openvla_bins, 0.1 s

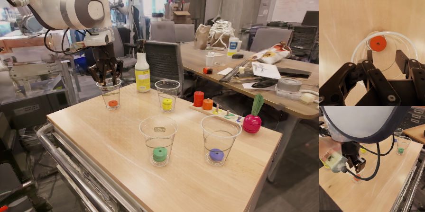R -193 -78 709, 3 87 49, 70 -37 61, 42. Camera 355, -2 -88 -47

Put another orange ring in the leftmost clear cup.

135 121 123 128 128 128 124
